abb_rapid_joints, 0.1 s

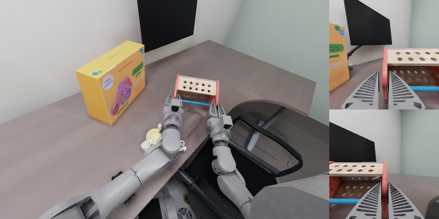R joints -82 -15 2 -96 13 31 -18, 505 -413 126, 95 -30 10, -30 -95 0, 15. L joints 43 2 59 -85 -11 2 41, 577 -191 131, 95 -29 -9, -29 -96 0, 25. Base. Head -12 48. Camera 47 11 625, 65 -19 -74, -18 -98 9
T_ROB_R: MoveAbsJ [-81.7,-14.9,1.8,-96.1,12.9,31.2,-18.4], vmax, fine, tool0;
T_ROB_R: g_MoveTo 15.3;
T_ROB_L: MoveAbsJ [42.7,1.8,58.7,-85.3,-10.6,1.6,41.1], vmax, fine, tool0;
T_ROB_L: g_MoveTo 25.2;
Set_base [0.0,0.0,0.0];
Set_head [-11.6,48.2];

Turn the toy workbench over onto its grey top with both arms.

T_ROB_R: g_MoveTo 0.0;
T_ROB_L: MoveAbsJ [41.7,0.0,60.2,-72.4,-6.9,-14.1,41.1], vmax, fine, tool0;
T_ROB_L: g_MoveTo 26.3;
Set_base [-0.3,0.0,0.0];
